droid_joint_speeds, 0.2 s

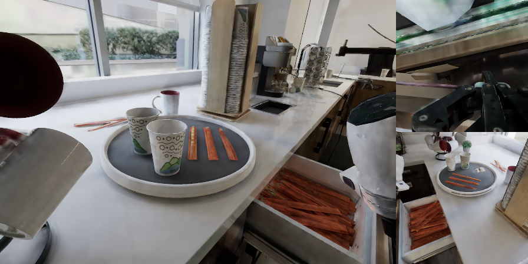R joints 9 -5 9 -171 2 136 29, 162 54 137, -48 -14 -87, 17 95 -25, 0. Camera 432 448 498, 41 -82 -40, -89 -46 4

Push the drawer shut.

[-0.02, 0.01, 0.03, 0.00, 0.01, 0.01, 0.00, 1.00]
